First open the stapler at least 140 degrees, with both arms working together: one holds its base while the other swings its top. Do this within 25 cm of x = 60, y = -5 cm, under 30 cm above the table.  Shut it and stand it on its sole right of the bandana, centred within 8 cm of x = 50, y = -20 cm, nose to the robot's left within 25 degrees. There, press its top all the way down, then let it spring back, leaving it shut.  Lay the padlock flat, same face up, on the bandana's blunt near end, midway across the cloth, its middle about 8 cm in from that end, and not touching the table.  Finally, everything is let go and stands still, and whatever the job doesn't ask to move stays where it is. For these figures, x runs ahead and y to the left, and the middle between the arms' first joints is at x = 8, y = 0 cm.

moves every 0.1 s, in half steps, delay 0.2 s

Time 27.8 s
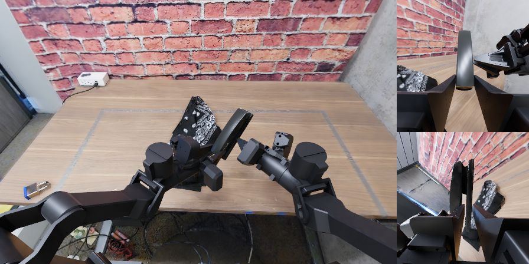C546 R526608349442511581561571534015 L510612344580510559560486421029

R504502497 L493498507
R503504495 L495498507
R505504495 L495496507
R505504495 L495496507
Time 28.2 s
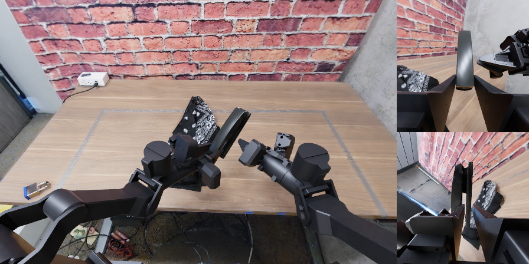C546 R527608348442511581561571534015 L509613345580510559560486421029

R504502497 L496498509
R504504497 L495498507
R503504495 L495496507
R504504497 L497496505
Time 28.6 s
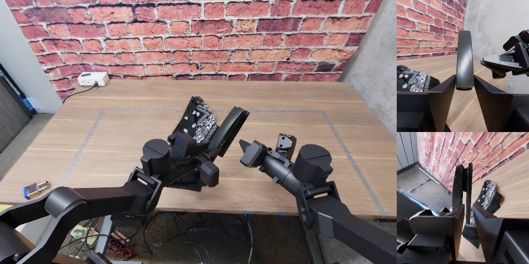C546 R527608347442511581561572534015 L508613347580510559560486421029

R502504500
hold
hold
R503504504
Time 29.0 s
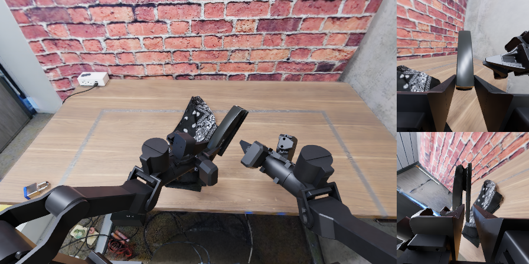C546 R528608347442511581561572534015 L508613348580510559560486421029

R508506511497504496500
R516510521494508491500
R523514534491510483500
R530518543490512479500
R541524547485516476500
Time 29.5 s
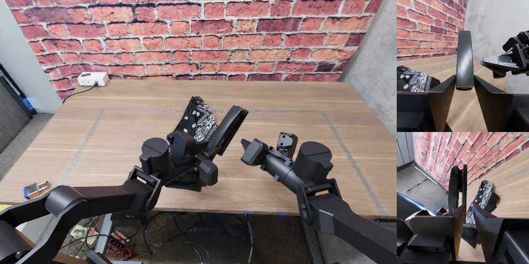C546 R530610350445515582565570531015 L508612348580509559560486421029

R550526550483516473500
R558532550480516469500
R564534549475516466500
R571536544473516464500
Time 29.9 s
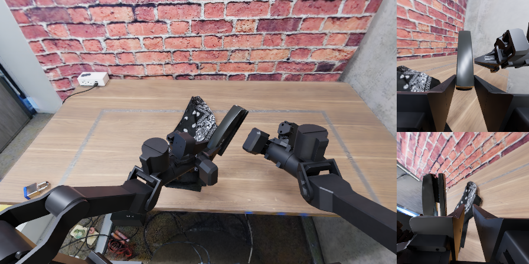C546 R538614359457532585578560517015 L508612348580509559560486421029

R576536537471514465500
R580538528467510464500
R585534521465508464500
R587532510463504466500
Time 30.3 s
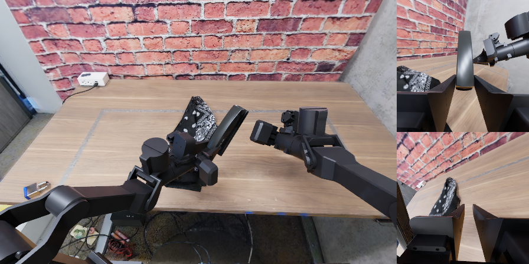C546 R553621367476556579592540499015 L508612348580509559560486421029

R586530500463502468500
R582528491462500471500
R576524484461498475500
R573520476461496479500
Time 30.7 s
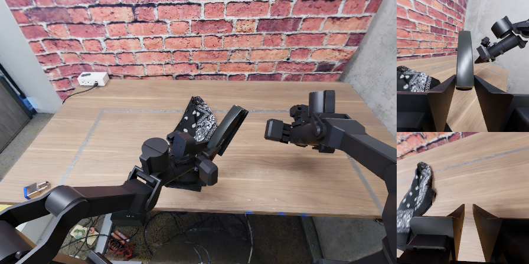C546 R570627369493578563598517490015 L508612348580509559560486421029

R564514474464494482500
R560512470466494484500
R551508470469494487500
R542506472474494491500
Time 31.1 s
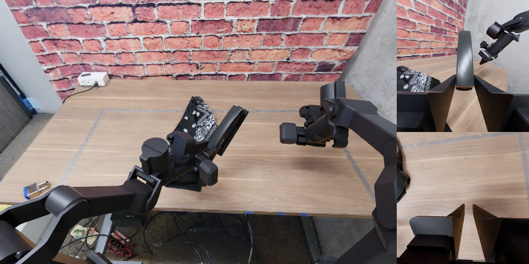C546 R584631364503591541600500491015 L508612348580509559560486421029

R534504477478496494500
R525504483485496497500
R514502489491498498500
R505502495
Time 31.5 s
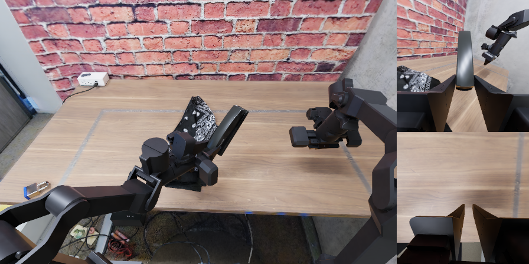C546 R592632359507596526600493496015 L508612348580509559560486421029

hold
hold
hold
hold
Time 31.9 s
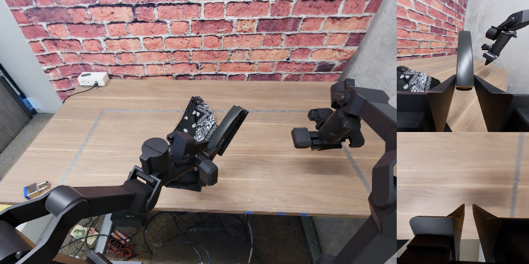C546 R593632358508597523600493497015 L508612348580509559560486421029

L502500502
L507508507497500505490
L519510515496502509490
L529514523494504513490
L535520526493506518490
L542524529492508522490
L548530530490510524490
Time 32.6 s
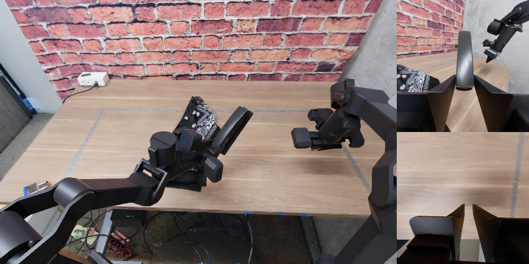C546 R593632358508597523600493497015 L512615351580517557559487420029

L552532529491512526490
L553536525489512529490
L553538521489514529490
L552540515487516531490
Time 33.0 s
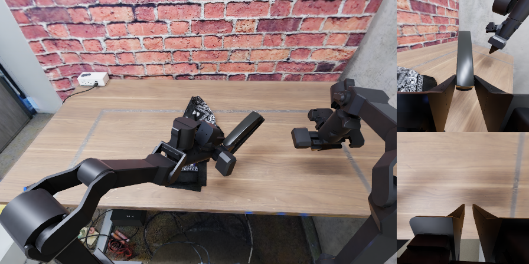C546 R593632358508597523600493497015 L522621357580534550555492417029

L551538511489516530490
L548538505489518529490
L543538500489518527490
L536534497489518527490
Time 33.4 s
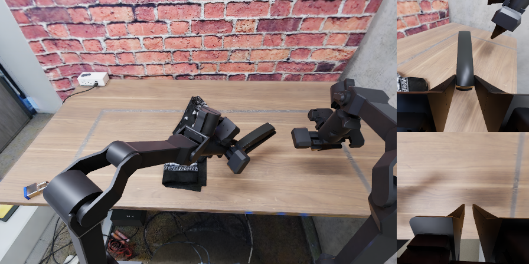C546 R593632358508597523600493497015 L532629359576554537547496412029

L533532492490518524490
L528528489492516522490
L522526490493514518490
L517520491494512513490
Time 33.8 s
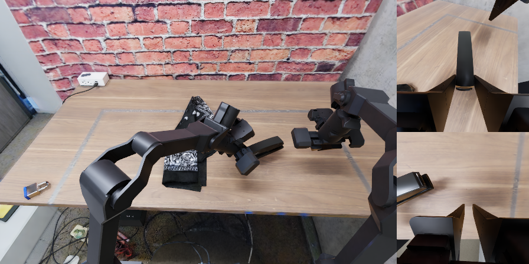C546 R593632358508597523600493497015 L540635359569569523536496407029

L513514492494508511490
L507510495495504507490
L502504498
hold
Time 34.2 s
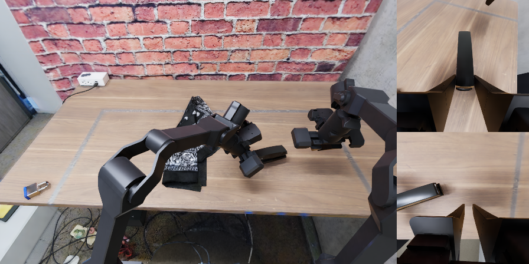C546 R593632358508597523600493497015 L543639357563576516529495405029

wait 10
L500502500
L500506500
L500510500
L500510500
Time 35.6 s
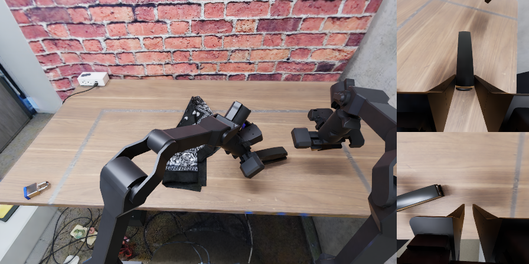C546 R593632358508597523600493497015 L543639357563576515529495404029

L500510500
L500510500
L500510500
L500508500
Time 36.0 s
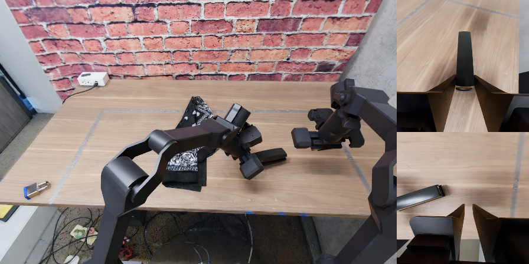C546 R593632358508597523600493497015 L543641357563576515529495404029

L500510500
L498510500
L500510500
L500510500
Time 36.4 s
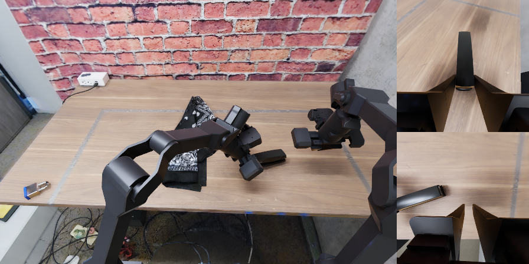C546 R593632358508597523600493497015 L543643357563576515529495404028

L500510500
L498510500
L500508500
L500508500
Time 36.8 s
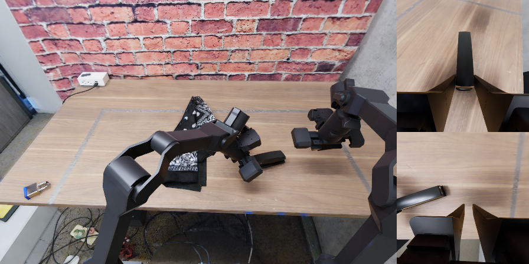C546 R593632358508597523600493497015 L543645356563576515529495404028

L500512502
L500512502
L498514500
L498512500
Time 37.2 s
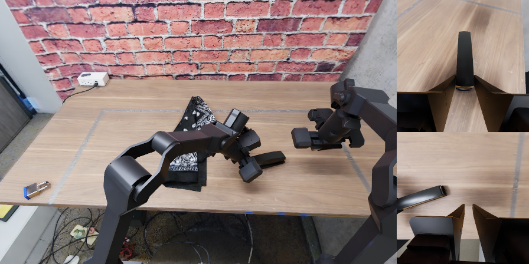C546 R593632358508597523600493497015 L543646357564576515529495404028

L498514498
L500500500
L500500500500500500490
hold
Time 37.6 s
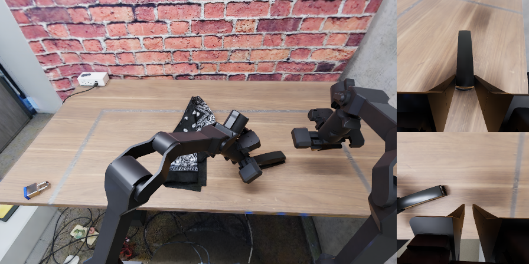C546 R593632358508597523600493497015 L543647357564575515529495404028

L500504498
L498500500500500500522
L498502498500500500522
L483486495500500500521
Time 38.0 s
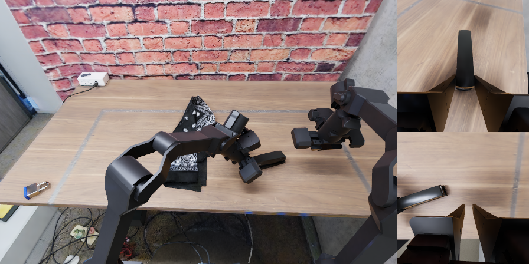C546 R593632358508597523600493497015 L543647357564575515529495404029

L470468491
L446440486500500500518
L431422480500500500520
L455448488500500500510
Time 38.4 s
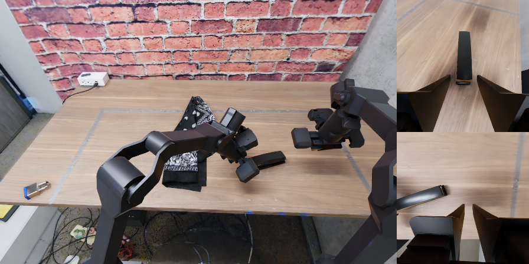C546 R593632358508597523600493497015 L539642355564575515528495404055

L485482497
L500504498
hold
hold
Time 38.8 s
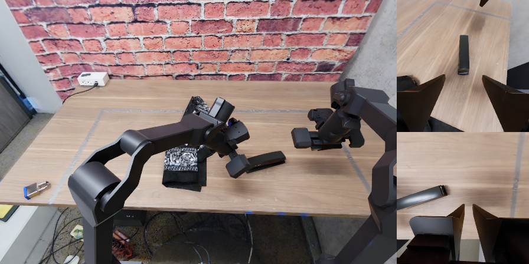C546 R593632358508597523600493497015 L532634354564575515528495404069

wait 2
L497500505498496500500
L481500520494488501500
L459502540490476502500
L435506557484464503500
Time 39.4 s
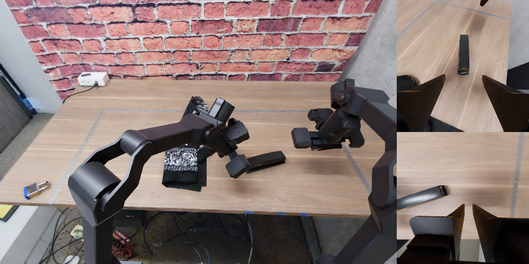C546 R593632358508597523600493497015 L531634354564576516530495405069

L414508571480454504500
L391508582474444503500
L367508584472434503500
L346508582468426502500
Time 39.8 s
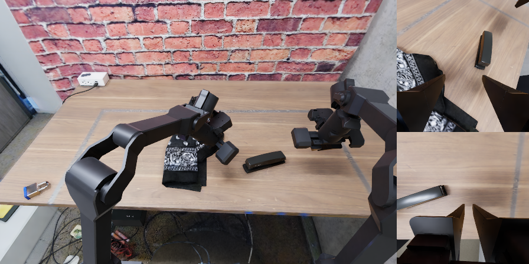C546 R593632358508597523600493497015 L517635366557579523554485417069

L325508578467418500500
L309510564465412498500
L293510549465406496500
L284508530466402494500
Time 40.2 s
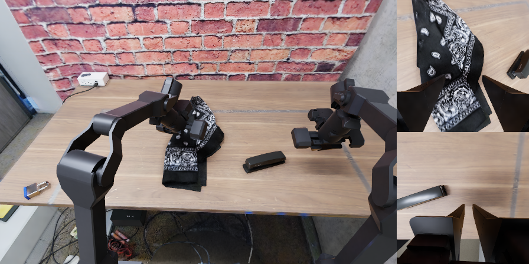C546 R593632358508597523600493497015 L485636382541586531588472461069

L278504511468400494500
L276504489468398492500
L278502464468396492500
L286502445472398491500
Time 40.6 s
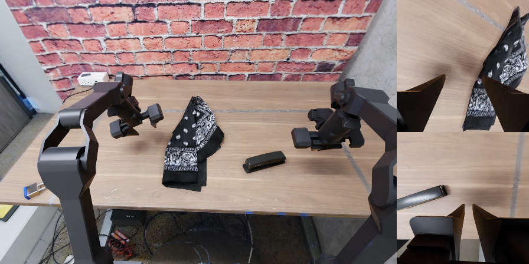C546 R593632358508597523600493497015 L442638387521593532589469532069

L299500426474400491500
L314498411476402490500
L332496397476406492500
L351496392478412494500
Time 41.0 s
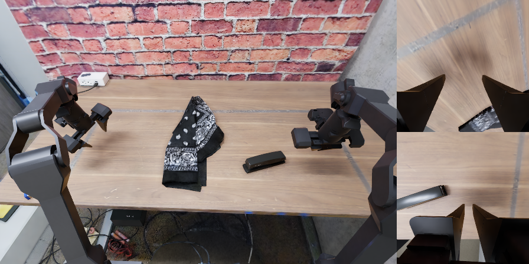C546 R593632358508597523600493497015 L400637374506597522543477587069

L373496389480418493500
L395496394482426493500
L412496401485434495500
L431494413489444496500
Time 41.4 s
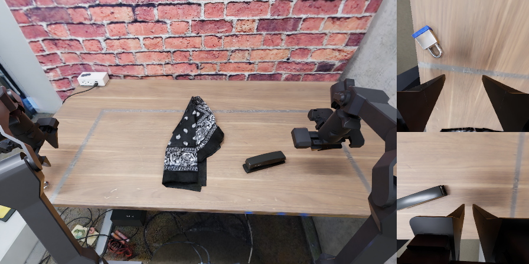C546 R593632358508597523600493497015 L371636353501600509484491598069

L450496428491456498500
L466496447491470498500
L482498471496482499500
L493498487498492498500
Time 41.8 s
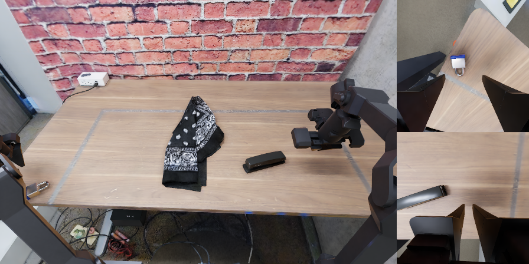C546 R593632358508597523600493497015 L358635336501600501450499587069

hold
hold
hold
hold
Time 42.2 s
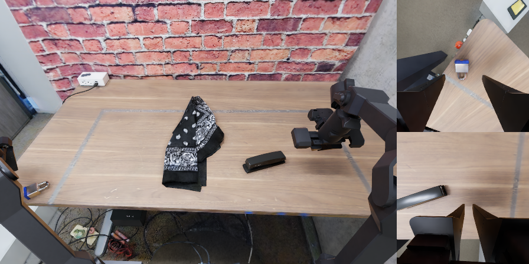C546 R593632358508597523600493497015 L357635334502600500445501584069

hold
R480502504496496501500
R426510516491484504500
R362520522481472508500
R320526516475464507500
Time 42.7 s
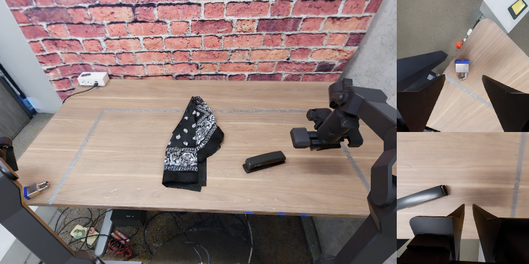C546 R590632359507597521600493499015 L357635334502600499445501584069

R312526497474462503500
R338522484478468500500
R395514483486478499500
R458506492494492499500
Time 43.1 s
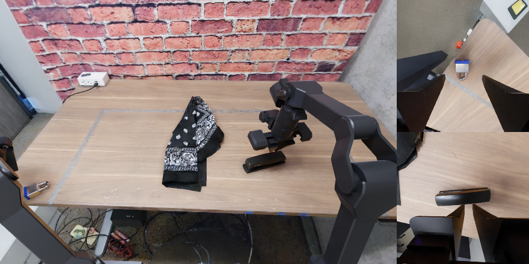C546 R556637360501600506597497524015 L357635334502600499445501584069

R494500499
hold
hold
hold
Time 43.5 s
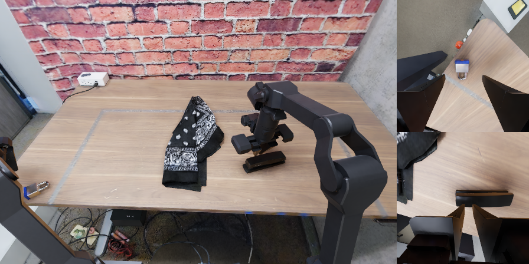C546 R547638358501600502595498530015 L357635334502600499445501584069

hold
R500504500500500500494
R498506500500500500494
R500510500500500500494
R500510500500500500495
R500510498
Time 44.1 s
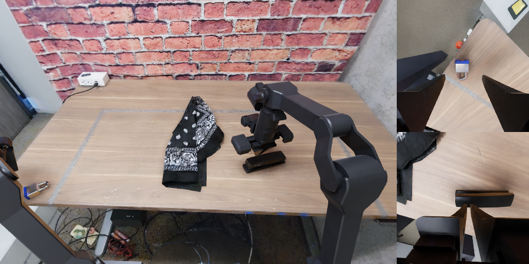C546 R547639358501600502595498530003 L357635334502600499445502584069

R500510498
R498510498
R500510498
R500510500
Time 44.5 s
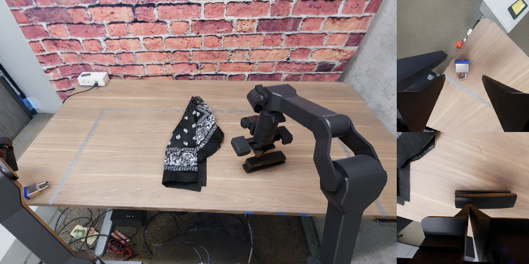C546 R547641358501600502595498530000 L357635334502600499445502584069

R500508500
R500510498
R500508498
R500508500
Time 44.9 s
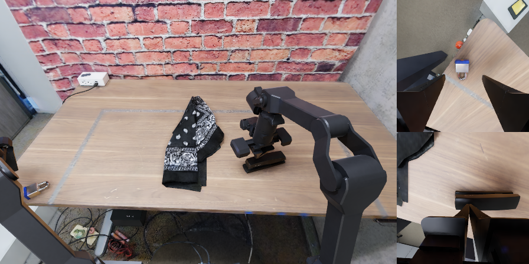C546 R546643358501600502595498530000 L357635334502600499445502584069

R498508500
R500510498
R500508500
R500508500
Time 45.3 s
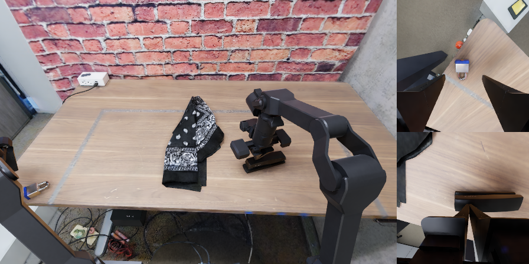C546 R546644358501600502595498530000 L357635334502600499445502584069

R500510500
R500510500
R500512498
R500512498
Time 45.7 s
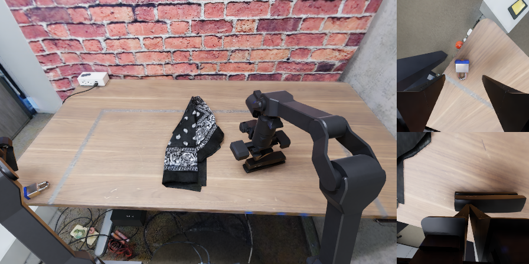C546 R546646358501600502595498530000 L357635334502600499445502584069

R498512498
R500512500
R500512500
R500512500
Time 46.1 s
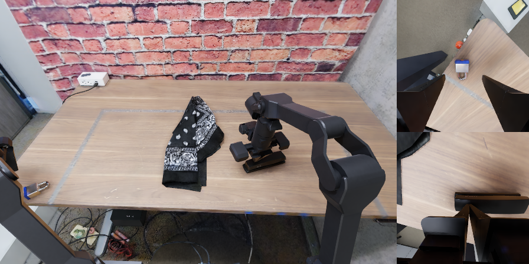C546 R546647358501600502595498530000 L357635334502600499445502584069

R500508498
R500508498
R502510500
R502512498
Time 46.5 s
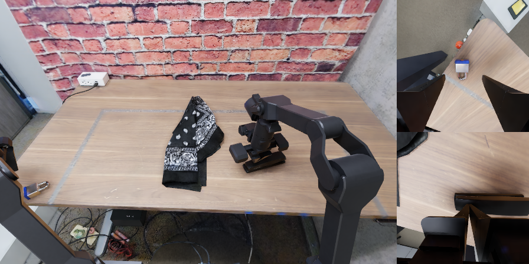C546 R546649358501600502595498530000 L357635334502600499445502584069

R500512498
R500512498
R502512498
R502516498
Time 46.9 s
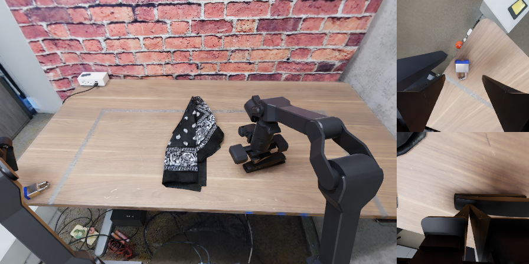C546 R546650358501600503595498530000 L357635334502600499445502584069

R500500500500500500500
R500500500
R500504500
R500506498
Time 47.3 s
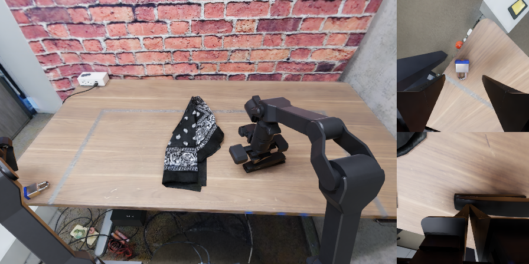C546 R546650358501600503595498530000 L357635334502600499445502584069

R500506498
R500484500
R502464498
R500426500500500500540
R500400500500500500540
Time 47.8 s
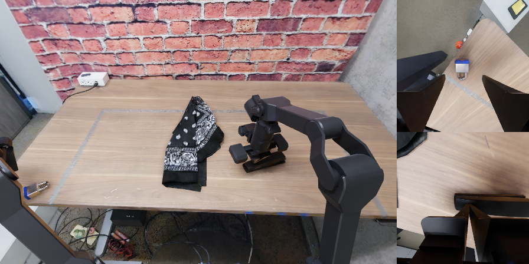C546 R546648358501600503595498530000 L357635334502600499445502584069

R524398485500500500540
R549406468502500500536
R536448477502500500520
R511482492500498500506
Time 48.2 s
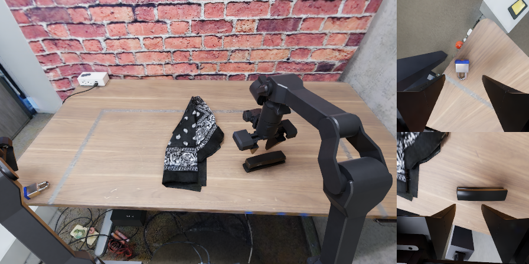C546 R549630356501600503595498530055 L357635334502600499445502584069

hold
hold
hold
hold
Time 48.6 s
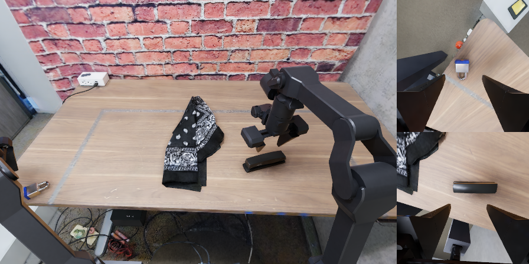C546 R552626355502600503595498530069 L357635334502600499445502584069

L500512500500500500495
L502524502500500500495
L504530501500498500494
L504528499
L504530497
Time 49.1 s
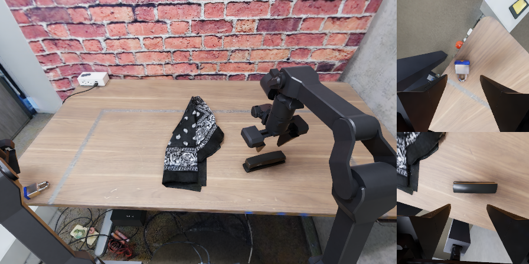C546 R552626355502600503595498530069 L357638334502600499445502584062

L504530499
L502518500
L502516500
L500522500
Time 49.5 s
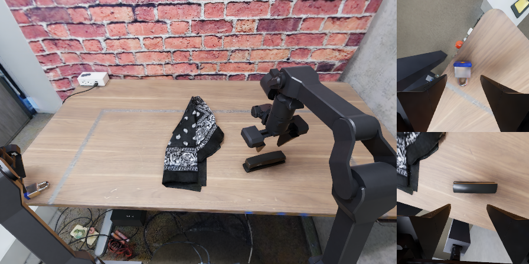C546 R552626355502600503595498530069 L358644333502600499445502583062

L502530500
L500530500
L500532498
L500526498
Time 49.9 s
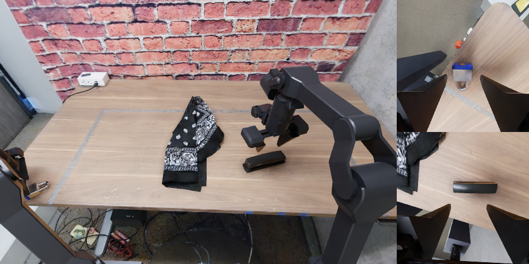C546 R552626355502600503595498530069 L358648333502600500445501583062

L500514500500498500495
L500504500500498500495
L502500500500498500490
L502500500500500500490
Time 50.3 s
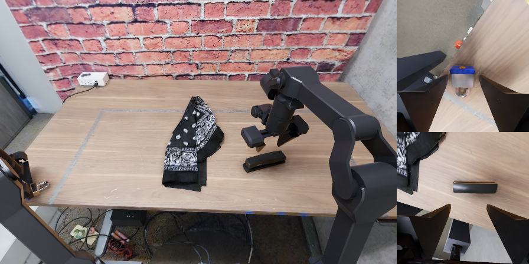C546 R552626355502600503595498530069 L358652333502600500444501583057

L502502498500500500490
L500500500500500500490
L500500498500500500490
L500498500500500500490
